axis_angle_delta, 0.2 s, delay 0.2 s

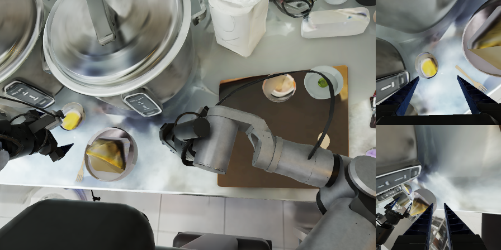R 306 48 103, 16 58 -80, -52 -64 -57, 29. L 350 411 97, 42 -8 -90, -78 -55 -31, 102. Camera 158 -197 851, 26 24 -93, 6 -97 -23

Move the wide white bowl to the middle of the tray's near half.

right position: -2.0 4.4 0.0; rotation: 0.07 -0.63 0.77 8.3; gripper: 2.9
left position: 0.0 0.0 0.0; rotation: -0.49 0.77 0.40 0.1; gripper: 10.3
